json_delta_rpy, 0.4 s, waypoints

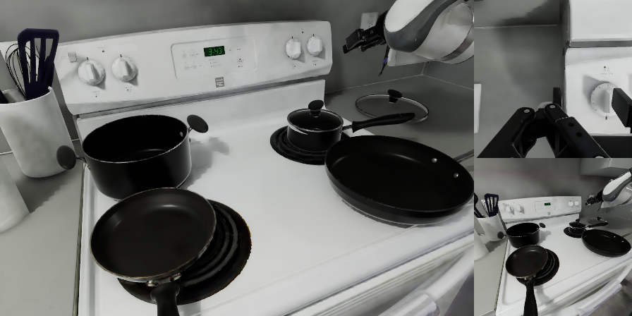R 760 -121 219, 84 -11 -54, 14 99 1, 56. Camera 182 568 398, 75 -40 -53, -49 -87 -2

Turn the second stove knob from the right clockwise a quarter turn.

{"arm": {"position": {"x": 36.4, "y": 83.9, "z": 16.2}, "rotation": {"roll": -0.8, "pitch": -5.7, "yaw": 1.6}, "grip": 0.58}}
